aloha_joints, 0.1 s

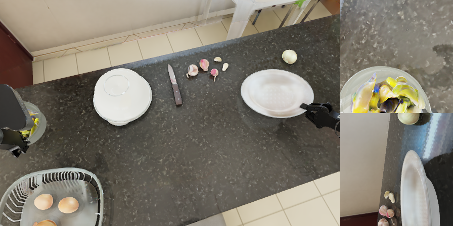R joints -8 90 -31 -93 -88 -93 221, 345 -426 75, 83 35 -44, -41 -17 -90, 8. L joints -70 -59 100 42 115 103 -106, 475 399 95, 27 10 -96, -93 -24 -28, 7. Camera 199 57 645, 40 -12 -91, -29 -96 0
[-1.216, -1.025, 1.747, 0.736, 2.010, 1.791, -1.845, 0.11, -0.138, 1.578, -0.535, -1.615, -1.541, -1.623, 3.854, 0.13]

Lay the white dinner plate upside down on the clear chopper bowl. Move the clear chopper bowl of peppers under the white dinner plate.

[-1.182, -0.967, 1.697, 0.930, 1.939, 1.896, -1.873, 0.00, -0.135, 1.432, -0.499, -1.739, -1.495, -1.670, 4.064, 0.00]
